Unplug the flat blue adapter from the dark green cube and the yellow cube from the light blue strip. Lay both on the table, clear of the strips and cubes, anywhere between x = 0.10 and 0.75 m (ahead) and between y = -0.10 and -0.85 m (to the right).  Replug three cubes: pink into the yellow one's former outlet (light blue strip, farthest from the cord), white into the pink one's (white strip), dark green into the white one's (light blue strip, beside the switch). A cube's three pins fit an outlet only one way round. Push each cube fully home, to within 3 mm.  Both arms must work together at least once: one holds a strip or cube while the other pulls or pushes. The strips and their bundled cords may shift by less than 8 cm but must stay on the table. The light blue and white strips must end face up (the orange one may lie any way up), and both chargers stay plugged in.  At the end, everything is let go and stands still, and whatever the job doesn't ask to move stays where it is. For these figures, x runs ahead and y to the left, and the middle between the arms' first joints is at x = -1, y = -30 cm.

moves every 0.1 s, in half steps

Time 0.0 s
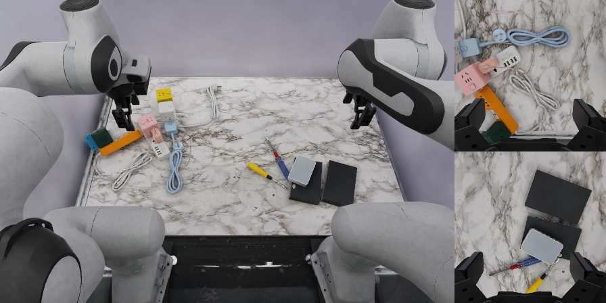C560 R587661376501600499501499400085e588574259 L434661375502600500501500400085e434575259

R461510514505498506460 L503524538500484500489
R423518529508496512460 L505546578499468501489
R391528539512496516460 L506570612496460501492
R390530543512496516460 L509570618496456501500
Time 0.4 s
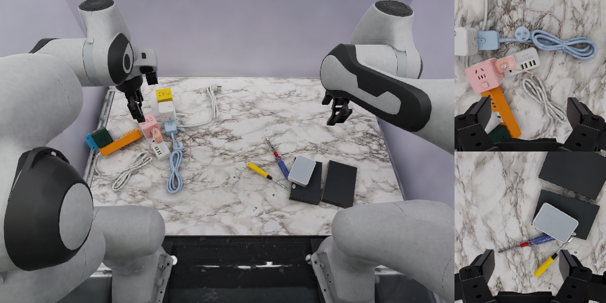C560 R570664382492600506503506400060e589573263 L435672391501600499526498403074e436570278

R388528544514496517460 L507560616499456501500
R385530542512496519460 L509560612499456501500
R385528544512494519460 L508566613499456501500
R388528544514494517462 L505568616497456503500
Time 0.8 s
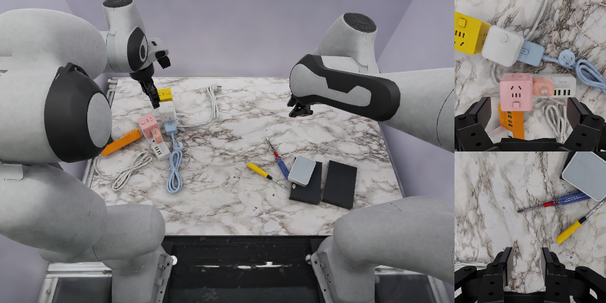C560 R546670391479597515506516401025e589569275 L437685414501600498556498417074e435570307

R387526546514496517471 L505562608497452503500
R385528544512496519479 L505556602497450503500
R387530543511496517488 L505546575497442503500
R387528546511496517500 L505540558497432503500
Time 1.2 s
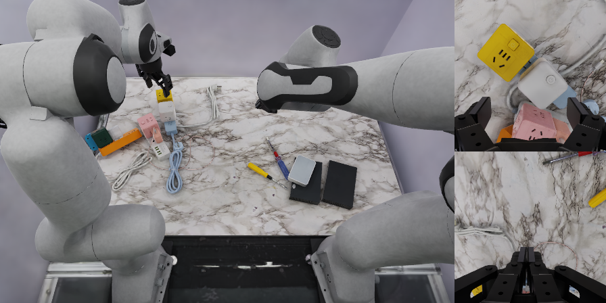C560 R522676399467592522506526404001e585567291 L438697432501600496586497449074e434578329

R387528546508504517500 L503534544496428504500
R388530544502510517500 L503532541496428504500
R388532544498514516500 L503532538497428503500
R387532546497516517499 L503530538497430503500
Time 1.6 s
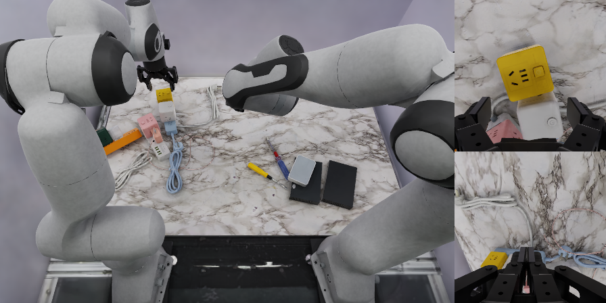C560 R499682408458587526496527404001e574570309 L438704440501600494600499501074e435583339

R388532547498518516499 L502524528497448503500
R388534544497518514499 L502518523499464501500
R387534546497518514499 L504508510500482500500
R387532546495516515499
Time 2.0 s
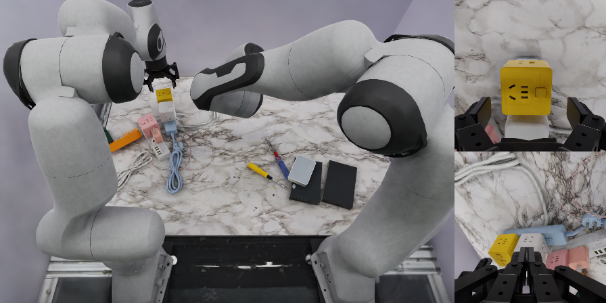C560 R475689417453583530480523405001e561578325 L438707444502600494597500524074e436587343

R388534547495516515499
R387532546495518515499
R392536543498516513499
R402540539498512510499
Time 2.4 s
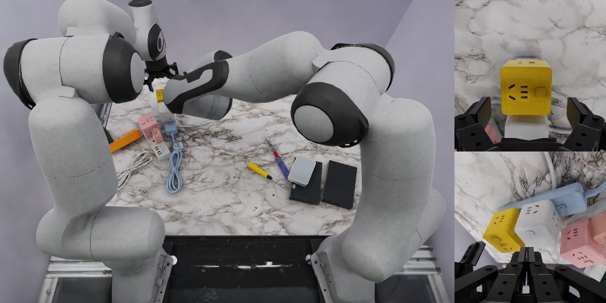C560 R453697425448579533467517407001e548591335 L439707444502600494597500523074e436587343

R432538530498508504499
R453532522
R480516508
R494504503
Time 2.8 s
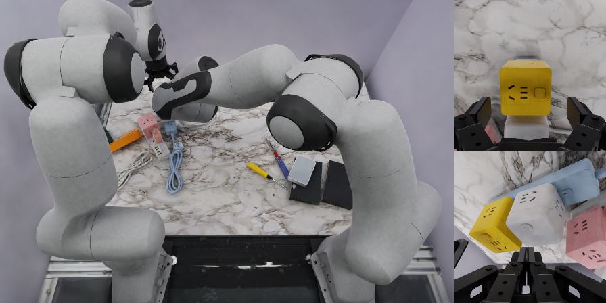C560 R444702428448578534465516408001e540599338 L439707444502600494597500523074e436587343

R504498502
hold
hold
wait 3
R491516508500498503499 L494532500
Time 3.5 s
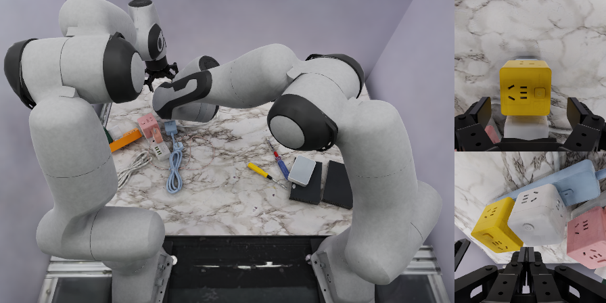C560 R444702428448578534465516408001e541599339 L438707444502600494597500523074e436587344

R481532518500494503499 L490564498
R482534519 L493576498
R491522511 L500560500
R494508497 L501520501500498500468
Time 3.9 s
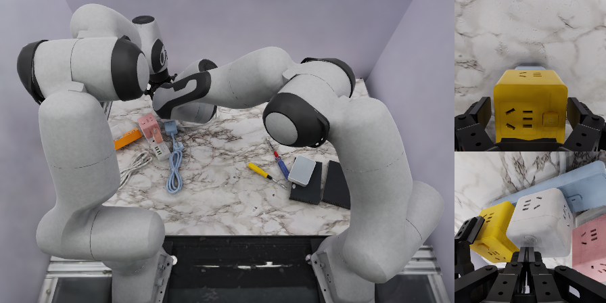C560 R442708430446578532467516407001e540604343 L437720444502600494597500524072e436592349

R499510499 L501504501500498500468
R503512503 L500498500500500500472
R501508501 L501498499500500500481
R501508501 L500500497499500501486
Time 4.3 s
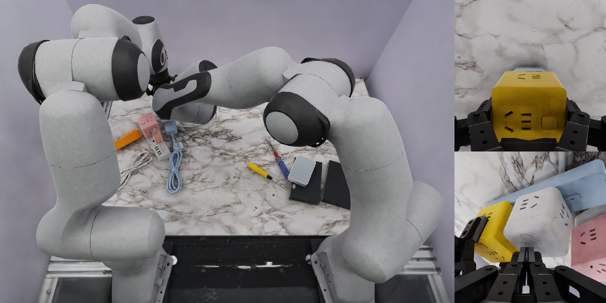C560 R442708430446578532467516407001e540604343 L437721444502600494597500524056e436592349

R500508500 L500500497499500501486
R500508500 L500500497500500500486
R500508500
R503508500
R503508500
R503508500
R503508500
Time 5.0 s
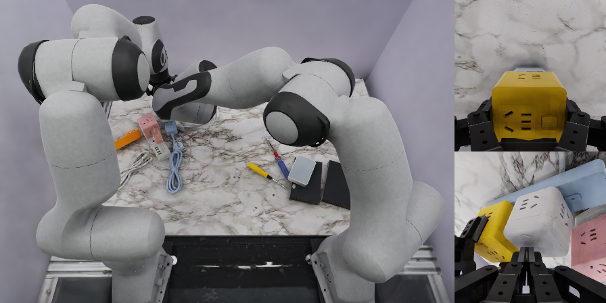C560 R442708430446578532467516407001e540605343 L437721444501600494597500524056e436592349

R501508499
R503508500
R503508500
R503508500 L500496500
R503508500 L500494500
R503508500 L500490500
R503508500 L500486500
R503508500 L501480501
R503508500 L500474503
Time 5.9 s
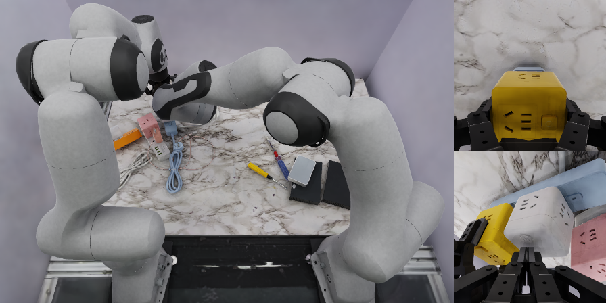C560 R442708430446578532467516407001e540605343 L437718443502600494597500524056e436591348

R503508500 L501480504
R503508500 L501494504
R503508500 L500502506
R503508500 L500502506
R503508500 L500502506
R503508500 L500502506
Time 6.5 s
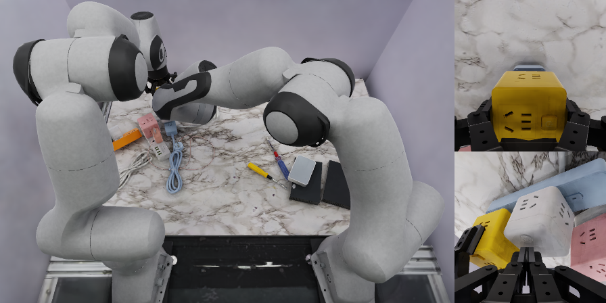C560 R442708430446578532467516407001e540605343 L437717443502600494597500524056e436590347

R503508500 L500500506
R503508500 L500498506
R503508500 L501498504
R503508500
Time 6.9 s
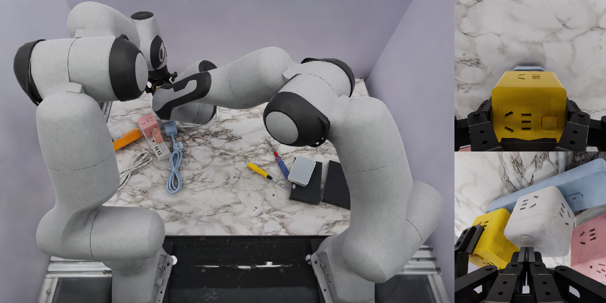C560 R442708430446578532467516407001e541604343 L437717444502600494597500524056e436590347

R503508500
R503508500
R503508500
R519482494 L501474501500502500490
R534456487 L504446502
R546452468 L525448501503522497490
R543464452500502500499 L544470497504540496490
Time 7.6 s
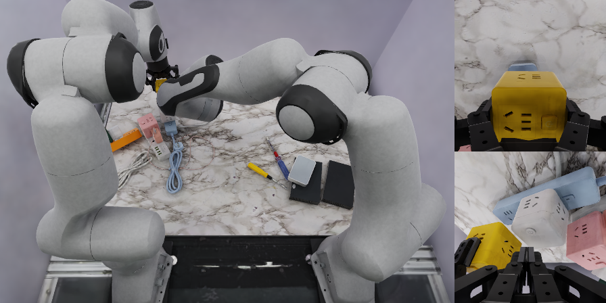C560 R448701426446578532467516407001e545597340 L441708445502600495599498512056e437587344

R521508417499506499499 L568500499509556495490
R501530392501510499499 L576500503510566493490
R486536374500512500499 L581490504512568492490
R493534378501514499499 L579488503510568490490
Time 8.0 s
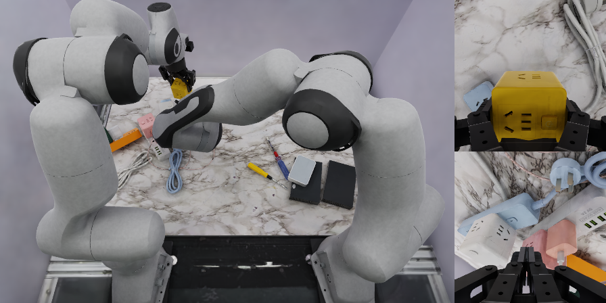C560 R448708403449579535461515409001e543593334 L458708446507600501593494463056e438587343

R489532406499510499499 L578490504512568492490
R483532429500508500499 L579492503510568490490
R474534469 L582494506510568490490
R470536498 L580496507510568490490
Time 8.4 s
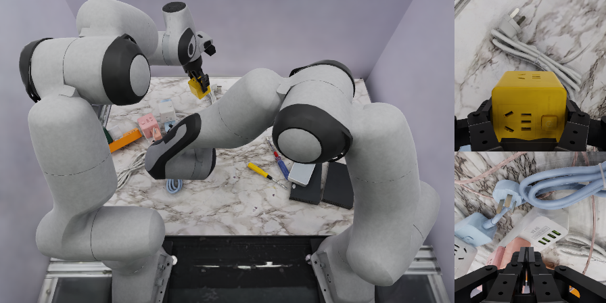C560 R445715390451579537457515411001e538596330 L475706447514599504561494421056e439588344

R477518511 L588504506513560482490
R490502507 L595514502515552472490
R501492499 L603532499517542457490
R501494499 L609542497519532447490
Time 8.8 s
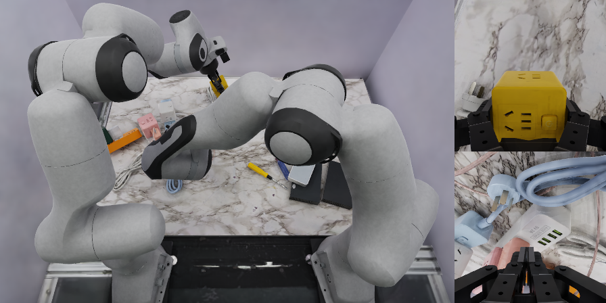C560 R442717391451579538456515411001e535598331 L497710448539592506527495404056e435594350

L609544497519528444490
L605540495516526447490
L571534500511518462490
L539534504506508478490
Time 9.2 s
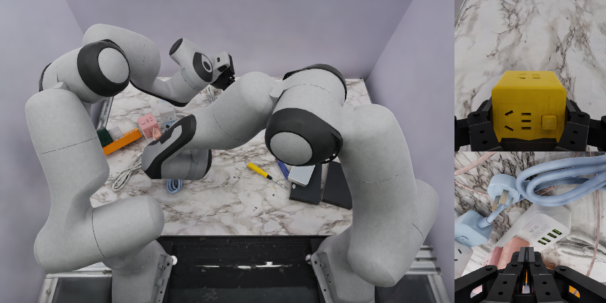C560 R442716391451579538457515411001e535598331 L514720447566575506511498401056e425609361

L514532500504504493490
L513528499
Re495498491 L504518502
Re495498491 L501506501
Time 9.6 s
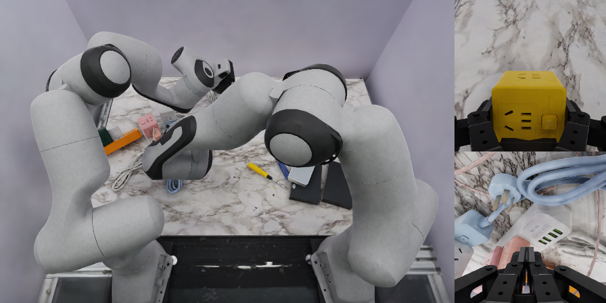C560 R442716391451579538457515411001e535598330 L516725447568573507510500401057e424614364

hold
hold
hold
hold
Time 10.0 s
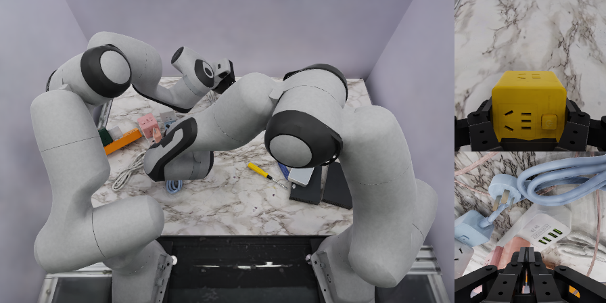C560 R443716391451579538457515411001e535597330 L516725447568573507510500400057e424614364

hold
hold
hold
hold
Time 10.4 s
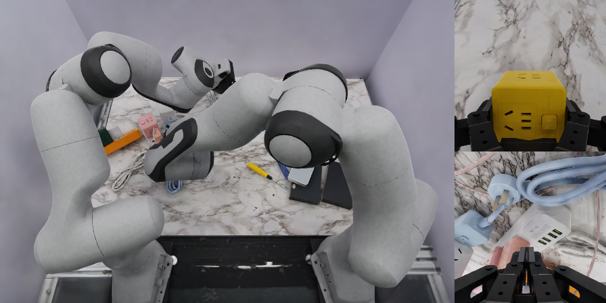C560 R442716391451579538457515411001e535598330 L516725447568573507510500400056e424614364

hold
hold
L499498499499500499518
L499496499499500499518
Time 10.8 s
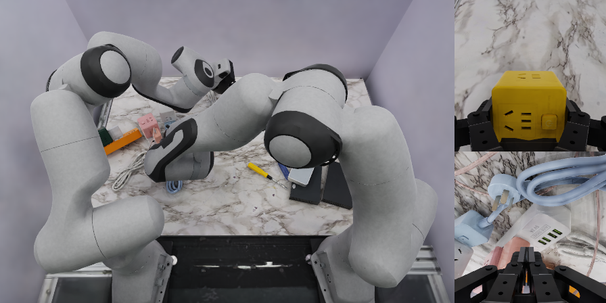C560 R442716391451579538456515411001e535598330 L516725447568573506510499400061e424614364

L500494500500500500517
L500494500500500500509
L476468495
L448442494
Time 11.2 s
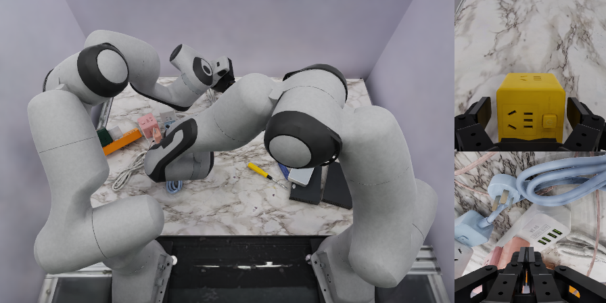C560 R442716391451579538457515411001e535598330 L514720447568573506510500400074e423610361

L428432485500500514500
L433446475498502527500
L440458465495502551500
L430458464494502566500
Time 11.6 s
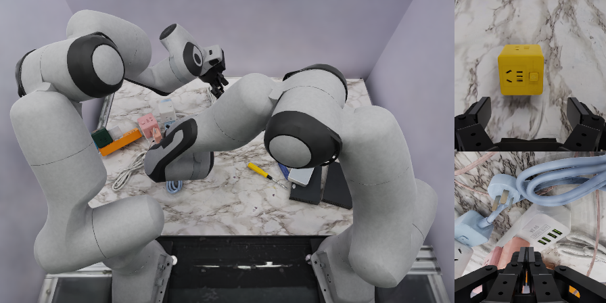C560 R442716391451579538457515411001e535598330 L498709442547588504508500400074e428594350

L416456463495502573500
L418462465495504568500
L413484463498516551500
L411488463499526537500
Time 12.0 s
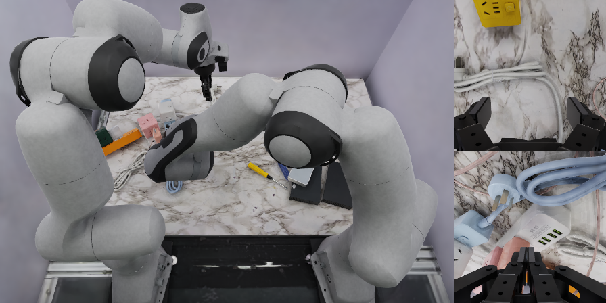C560 R442716391451579538457515411001e535598330 L481701434506600500499500400074e439582337

L400498454501540518500
L394506451501552507500
L391514448500556497500
L394514448499558496500
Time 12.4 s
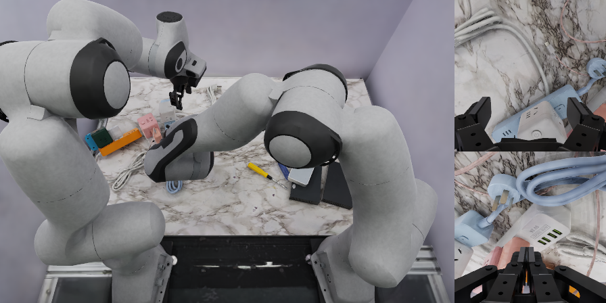C560 R442716391451579538457515411001e535598330 L458703424499600499461499408074e435577327

L398508447502560496500
L398508447502558496500
L400510449500554497500
L405512454500554497500
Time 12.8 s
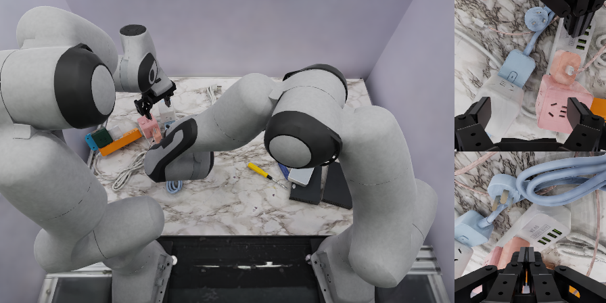C560 R442716391451579538457515411001e535598330 L436705413500600498425499433074e432573319

L432508468501540499500
L453504476501526499500
L483500491501514499500
hold
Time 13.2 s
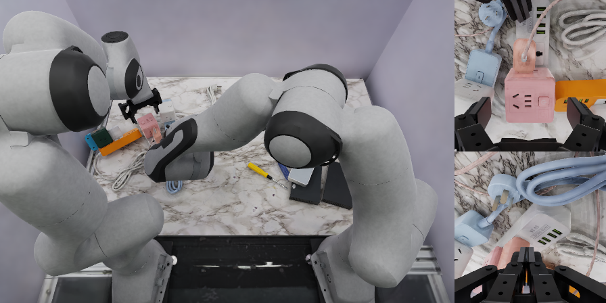C560 R442716391451579538457515411001e535598330 L427706409500600499415500447074e431572316

hold
hold
hold
R490516507 L500534500
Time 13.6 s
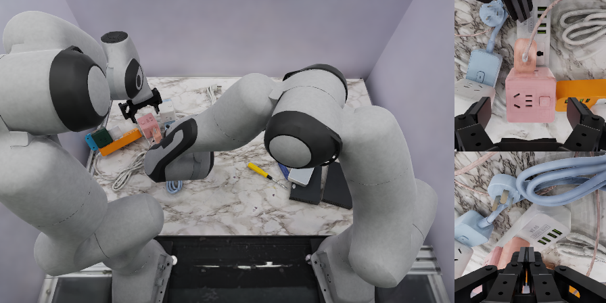C560 R442716391451579537457515411001e535598330 L427706409501600499415500447074e431573317

R483532514 L497566500
R481538515 L496580501
R485530511 L497564506
R493514504 L498524504
